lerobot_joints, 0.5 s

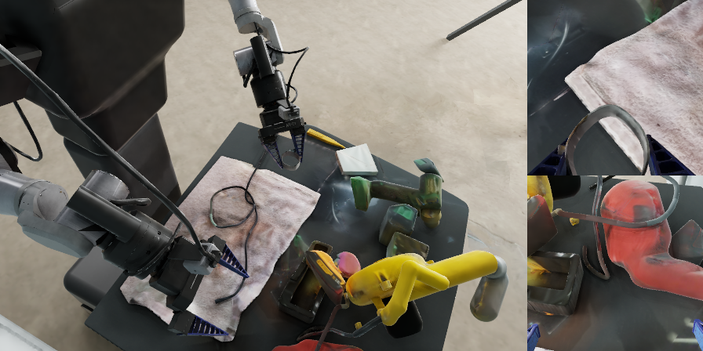R joints 24 -11 7 -136 -13 49 -95, 346 -216 153, 82 13 -56, 15 -99 -1, 103. L joints 10 63 -38 -112 23 4 78, 279 194 61, 59 -54 -60, -67 -74 0, 52. Camera 494 -397 804, -27 55 -79, 90 44 0
{"right_j1.pos": 23.9, "right_j2.pos": -11.0, "right_j3.pos": 6.5, "right_j4.pos": -135.9, "right_j5.pos": -13.1, "right_j6.pos": 48.8, "right_j7.pos": -94.6, "right_grip.pos": 100, "left_j1.pos": 10.3, "left_j2.pos": 62.8, "left_j3.pos": -37.9, "left_j4.pos": -111.7, "left_j5.pos": 22.5, "left_j6.pos": 4.3, "left_j7.pos": 78.5, "left_grip.pos": 50}

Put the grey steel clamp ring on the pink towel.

{"right_j1.pos": 23.9, "right_j2.pos": -11.0, "right_j3.pos": 6.5, "right_j4.pos": -135.9, "right_j5.pos": -13.1, "right_j6.pos": 48.8, "right_j7.pos": -94.6, "right_grip.pos": 100, "left_j1.pos": -4.0, "left_j2.pos": 64.5, "left_j3.pos": -51.2, "left_j4.pos": -116.9, "left_j5.pos": 24.6, "left_j6.pos": 10.2, "left_j7.pos": 81.1, "left_grip.pos": 11}
